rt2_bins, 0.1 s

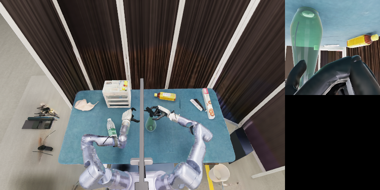R 442 -58 234, -41 89 18, 91 42 0, 54, tips -22 86 125, -35 130 143, -30 78 86, -50 76 81, -58 75 62. L 477 55 151, 31 -81 -50, 93 36 0, 91, tips 14 71 136, 21 148 143, 26 79 86, 39 79 72, 57 73 66. Camera -123 -21 1310, 57 3 -82, 3 -100 -1

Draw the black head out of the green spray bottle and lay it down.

0 128 128 128 128 128 128 224 131 133 120 128 117 126 128 128 128 128 128 128 128 128 128 128 128 128 128 128 128 23 128 128 128 128 128 128 128 128 128 128 128 128 128 128 128
